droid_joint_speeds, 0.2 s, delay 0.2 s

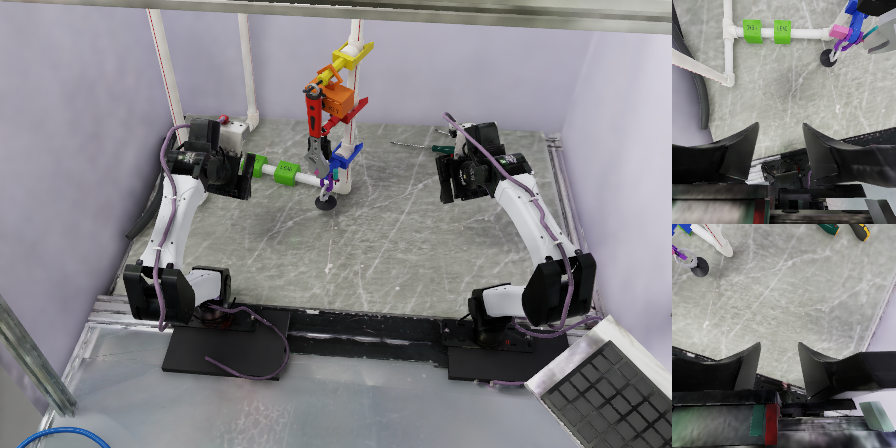R joints 20 54 60 -51 0 0, 231 -219 227, 66 25 -70, 35 -94 -1, 61. L joints -2 44 58 -59 7 8, 201 277 232, 70 -16 -69, -23 -97 -1, 69. Camera -740 -45 1165, 67 7 -74, 9 -100 -1

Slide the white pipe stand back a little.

done
